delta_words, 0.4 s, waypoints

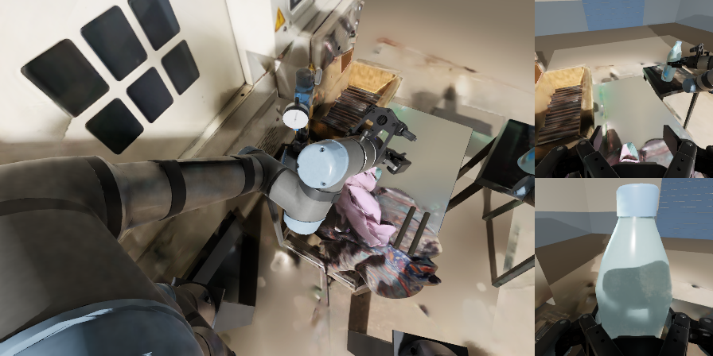R 891 711 487, 19 34 92, 98 0 -21, 81. L 246 510 367, 65 57 51, 62 0 -79, 87. Camera 748, -10 86 49, 99 11 0

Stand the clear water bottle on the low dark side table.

R right 1 down 8 tipaway 0 close 29 L right 0 open 1
